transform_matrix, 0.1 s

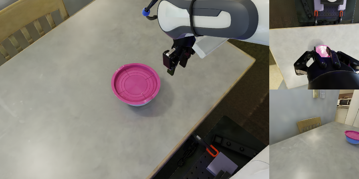R 359 -167 239, -7 18 -98, 9 98 18, 50. Camera 120 270 950, 34 -36 -87, -73 -69 0
matrix: -0.994 0.089 -0.065 0.359 0.076 0.980 0.184 -0.167 0.080 0.178 -0.981 0.239; gripper: 0.050

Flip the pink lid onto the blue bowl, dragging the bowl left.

matrix: -0.989 0.142 0.042 0.375 0.147 0.918 0.367 -0.190 0.013 0.369 -0.929 0.202; gripper: 0.049
